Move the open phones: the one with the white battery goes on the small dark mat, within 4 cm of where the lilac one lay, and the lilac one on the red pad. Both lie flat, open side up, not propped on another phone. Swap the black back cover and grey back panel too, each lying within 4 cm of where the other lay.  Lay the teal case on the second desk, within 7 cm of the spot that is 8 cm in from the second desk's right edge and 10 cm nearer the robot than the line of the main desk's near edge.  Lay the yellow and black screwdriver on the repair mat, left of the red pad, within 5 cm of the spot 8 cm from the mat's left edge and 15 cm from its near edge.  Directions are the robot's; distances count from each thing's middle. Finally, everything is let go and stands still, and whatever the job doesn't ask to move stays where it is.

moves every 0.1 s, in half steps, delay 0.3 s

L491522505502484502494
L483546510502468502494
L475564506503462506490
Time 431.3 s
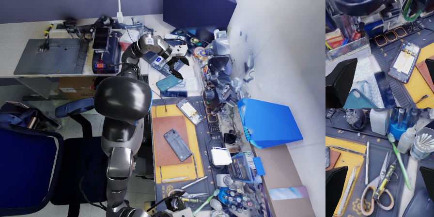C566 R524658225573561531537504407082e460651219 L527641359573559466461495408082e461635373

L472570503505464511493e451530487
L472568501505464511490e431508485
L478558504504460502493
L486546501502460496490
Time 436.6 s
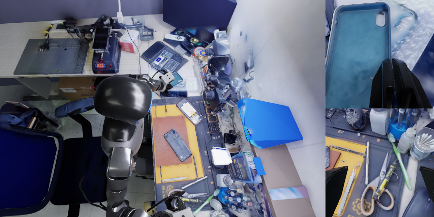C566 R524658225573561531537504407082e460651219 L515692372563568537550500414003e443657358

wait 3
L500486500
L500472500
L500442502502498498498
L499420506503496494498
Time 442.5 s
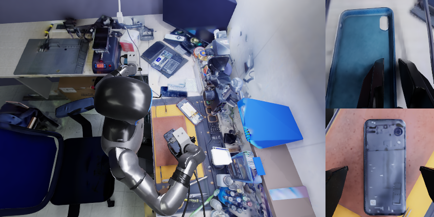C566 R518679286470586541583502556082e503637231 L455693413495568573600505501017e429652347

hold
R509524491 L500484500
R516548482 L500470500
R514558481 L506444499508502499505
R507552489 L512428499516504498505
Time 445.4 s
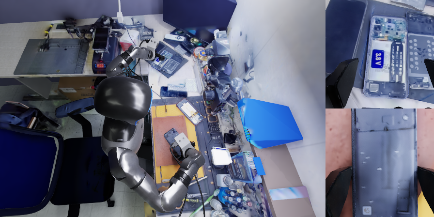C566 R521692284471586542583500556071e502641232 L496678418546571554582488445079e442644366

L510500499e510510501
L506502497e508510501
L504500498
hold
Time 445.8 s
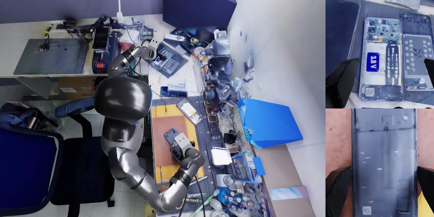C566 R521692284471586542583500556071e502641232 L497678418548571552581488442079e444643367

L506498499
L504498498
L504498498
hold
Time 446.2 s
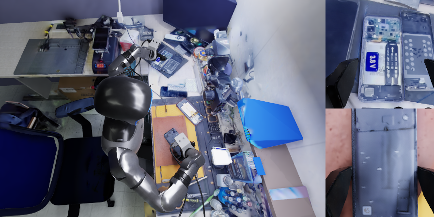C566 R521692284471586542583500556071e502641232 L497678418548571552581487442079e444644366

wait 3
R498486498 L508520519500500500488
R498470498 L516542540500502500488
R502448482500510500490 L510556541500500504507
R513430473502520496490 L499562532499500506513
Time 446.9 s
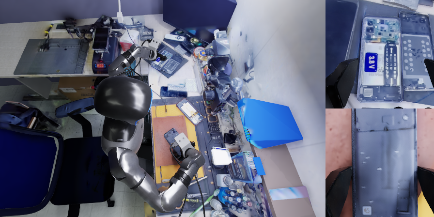C566 R520692283471586541583502556071e502640231 L500679419550570551580485442072e446645367

R512444479502516496490 L494544516500500504508
R513464469504522498490 L495528508
R519476448504534498490 L496520502
R517482455504528496490 L498516500
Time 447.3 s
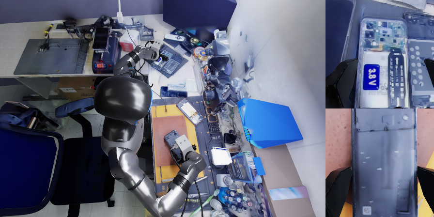C566 R521684278474587542588503548071e499636226 L501687424550571550580485442081e450646369

R518482460504528496490 L498514500
R521482450505534494490 L500510498
R519484456504530496490 L500508498
R521482456505530494490 L502506496
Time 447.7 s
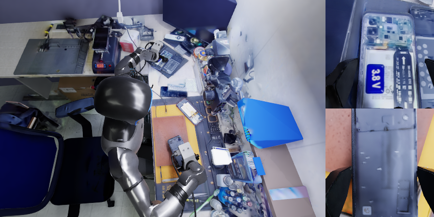C566 R522682270480587545594504535071e494633222 L500689424549571550580486442081e451647369

R524482446505534494490 L504504496
R521486454502528496490 L502504496
R522484460505528494490 L503506494504502504500
R522484458503528494490 L505506494505502507500
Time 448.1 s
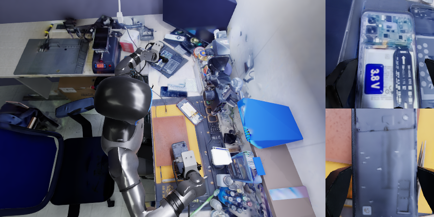C566 R524681259489587548599504515071e489631218 L501690424549571550580486442081e451647368

R521484450502530496490 L505506494505502509500
R522484458503526494490 L504506496503502508500
R520486466503522494490 L502506496503502508500
R517488470501518494490 L502506496503502506500
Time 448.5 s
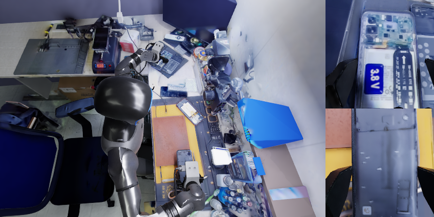C566 R526680251497587549600504499071e485628216 L501690424547571552581489442081e452648368

R515488475501516494490 L502504496503502506500
R514488477500514496490 L504504496504502504500
R514488481500512496490 L502504496504502504500
R514490479500512496490 L504502496504502504500
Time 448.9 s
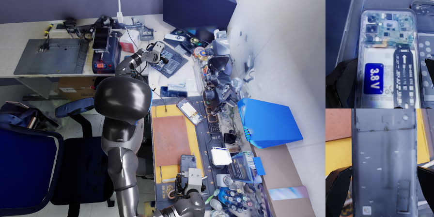C566 R528679247503587549599503489071e483626215 L501691423545572553581492441081e452648368

R512488479500512496490 L502502496
R510490485500510496490 L502504498505500507500
R509490491501506494490 L502506498507502509500
R509492495501504494490 L500506500505500507500
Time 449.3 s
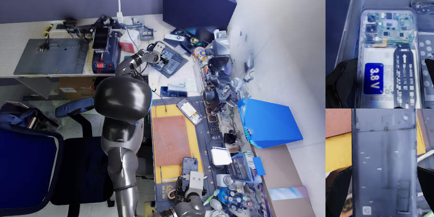C566 R529679244505587549598504483071e482626215 L501691423544572554581496441081e452648368

R509492495 L500502500
R511490495 L500500498500500500460
R509490495 L500500498500500500460
R506494497 L502500498500500500460
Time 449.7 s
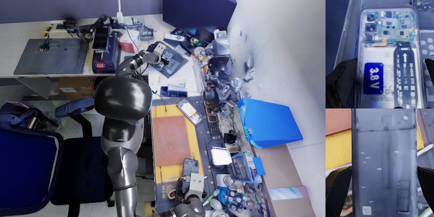C566 R529679243507587549598503481071e482625214 L501692423541572556581499441078e452648368

R504496498 L500500500500500500460
L500500500500500500460
hold
hold
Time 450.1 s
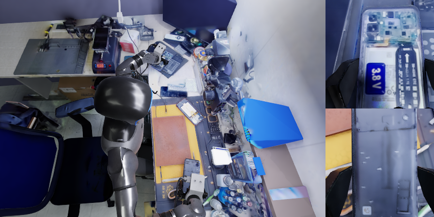C566 R530678243509587549598501481071e482625214 L501692423541572556581500441076e452648368

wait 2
L500484500
L500468500
L508440485500508500490
L521416472502516498490
L532436445502530496490
L539464430501538494490
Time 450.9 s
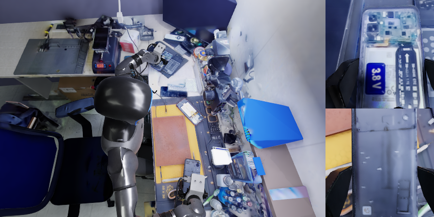C566 R530678243509587549598501480071e482625214 L500689422540573555580501440076e451647368

L532484443501530494490
L532490443500530496490
L531492437502534496490
L526494446502530498490
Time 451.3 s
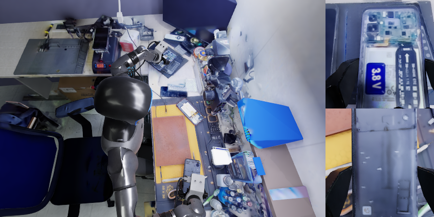C566 R530678243509587549598501480071e482625214 L505681412551573546567500426076e447643368

L526496442502530498490
L526496438502532498490
L524496444502528498490
L524496442502528498490
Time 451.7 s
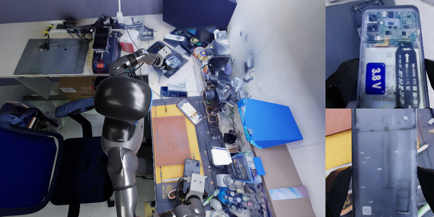C566 R530678243509587549598501480071e482625214 L510681402559572537553500415076e445643367

L525496436500532498490
L522498440500530498490
L522498440502530498490
L525496432502532496490
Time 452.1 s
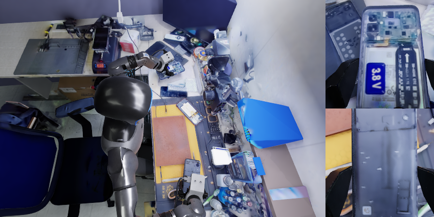C566 R530678243509587549598501480071e482625214 L514681390565572524536499407076e445643367

L525496436502530496490
L523496434500530498490
L523498430500530498490
L523498430500530498490
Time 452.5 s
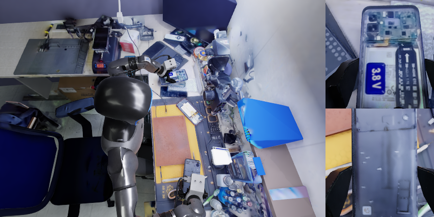C566 R530678243509587549598501480071e482625214 L518681377568572510515500401076e445642368

L521498428500530498490
L522498426500530498490
L521498428500528498490
L520500426500528498490
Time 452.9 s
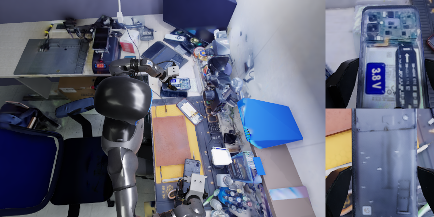C566 R530678243509587549598501480071e482625214 L521681366569572499499499400076e448642369

L518500419498530498490
L516500419498530500490
L512500419498530500490
L508504418498530500490e544510505
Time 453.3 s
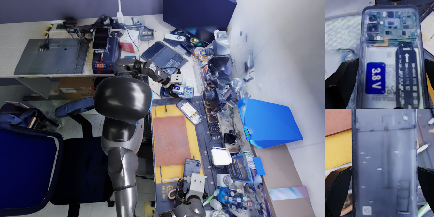C566 R530678243509587549598501480071e482625214 L525681353568572486480501402076e454642371

L506504422498528500490e542512502
L500506422498530502490
L492508419500532504490
L490508425498530504490
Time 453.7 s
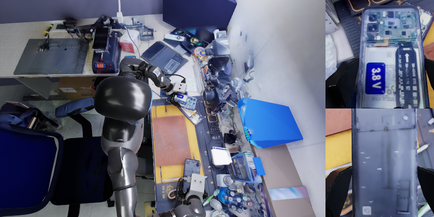C566 R530678243509587549598501480071e482625214 L528680339566570473461500408076e461643372

L482508424500530504490
L476510423500530504490
L476508425500530502490
L469510426500530504490
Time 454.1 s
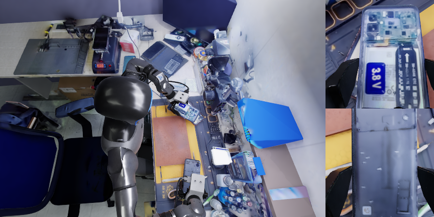C566 R530678243509587549598501480071e482625214 L527681325559571461445500417076e470645371

L463508426500532502490
L461506428500530502490
L455508431502530502490
L451506431502530502490
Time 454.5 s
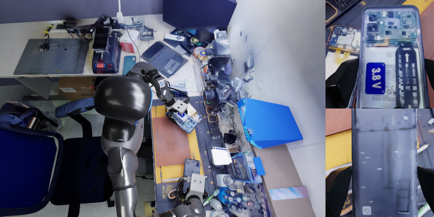C566 R530678243509587549598501480071e482625214 L523681312551571450430500429076e477649369

L445508430500532502490
L443508430500532502490
L445506432502532502490
L443504430502534502490
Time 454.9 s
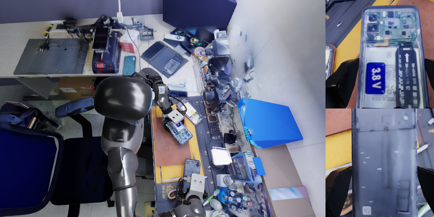C566 R530678243509587549598501480071e482625214 L515682300541571442418500443076e484654363

L458506456502524502490
L462510462502520502490
L466508460502518500490
L465502452500522500490
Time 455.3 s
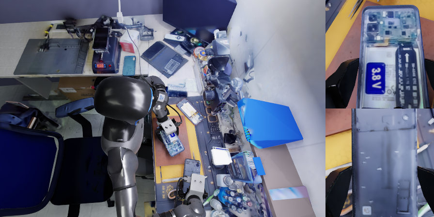C566 R530678243509587549598501480071e482625214 L506682288529570435409499459076e490660356

L468504462502520500490
L477506473502514500490
L486514484502508500490
L493518491
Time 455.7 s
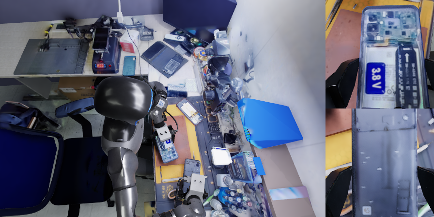C566 R530678243509587549598501480071e482625214 L502683282523571433405500468076e493663350

L499518494
L499514494
L499512494
L499514494
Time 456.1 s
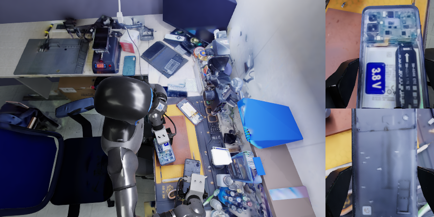C566 R530678243509587549598501480071e482625214 L500686281521572433405500470076e493664348

L499512494
L499510494
L499504492498502500514
L499500492498502500506
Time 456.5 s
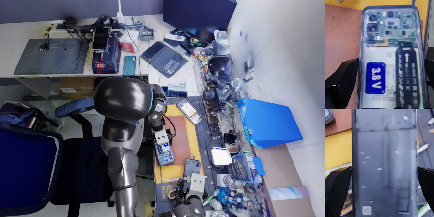C566 R530678243509587549598501480071e482625214 L500688281520572434404500471076e491665349

L497498494498502500505
L496500496
L497500494
L496500496
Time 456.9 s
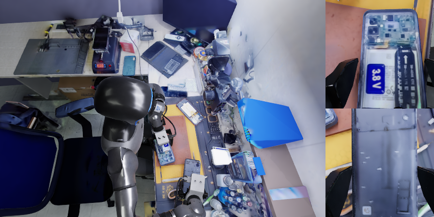C566 R530678243509587549598501480071e482625214 L500689280521572433405500470081e490665349

hold
hold
hold
hold
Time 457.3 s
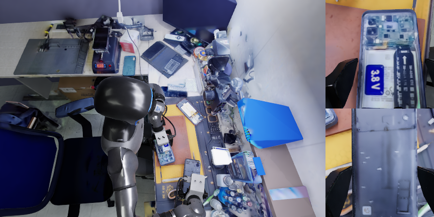C566 R530678243509587549598501480071e482625214 L500689280520571433404500471081e491665349

L500490500
L500480500
L500468502
L498460502
L516464522500492502500
L534470544500482504500
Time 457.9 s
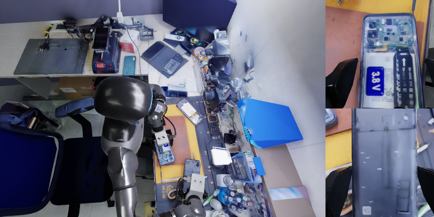C566 R530678243509587549598501480071e482625214 L500685280521571433404501471081e492664349

L547476553498476502500
L549480551496476502500
L553488554496476500500e473472551
L560492558496472498500e467472549
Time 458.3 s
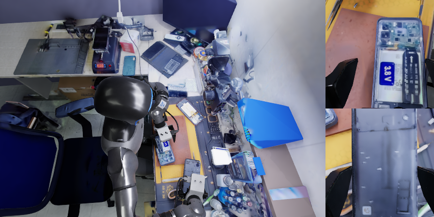C566 R530678243509587549598501480071e482625214 L505681286526572436407501463081e493660352

L548490539496480496500
L546490539496480498500
L553494552498474498500
L563498567500468498500
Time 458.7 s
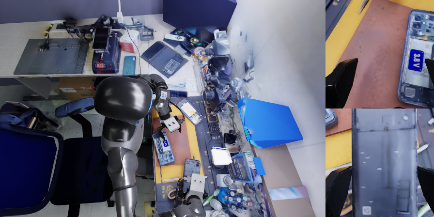C566 R530678243509587549598501480071e482625214 L513680295534571439413499450081e489656360

L548494545498478496500
L545494549498476496500
L546494561500470498500
L548496565500468496500
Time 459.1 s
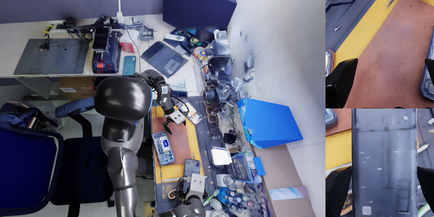C566 R530678243509587549598501480071e482625214 L521680303542571444421498439081e484653364

L547492567498466496500
L545492575498462496500
L539490566500468496500
L535490566500466496500
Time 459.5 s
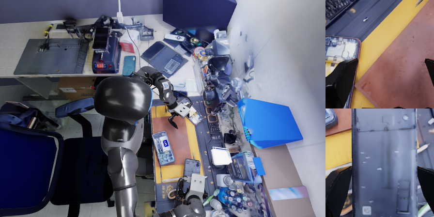C566 R530678243509587549598501480071e482625214 L527681313550571451432498427081e480651367

L535492574500462496500e477498506
L526494563500468496500
L527490567500466496500
L526490577502462496500
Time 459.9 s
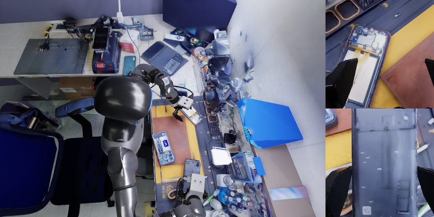C566 R530678243509587549598501480071e482625214 L532681324559571463448498414081e475650369

L520492560500470498500
L518490564502468496500
L516490576502462496500
L513494592502454498500
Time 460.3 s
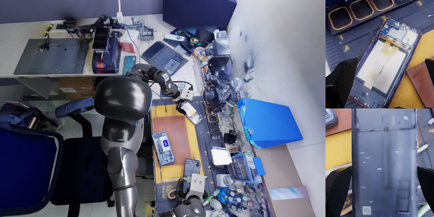C566 R530678243509587549598501480071e482625214 L535681335566571476467498405081e471650370

L512490596500452496500
L509490565500466496500
L503490567500468496500
L498490576502464496500
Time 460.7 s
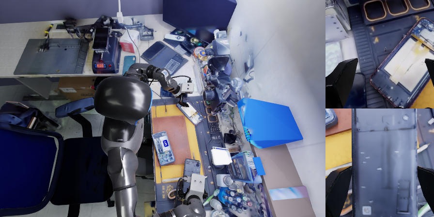C566 R530678243509587549598501480071e482625214 L537681347569571491488499401081e468650370

L497492564502470498500
L497488566502468496500
L492490578500464496500e484510494
L491492567500468498500e486512495
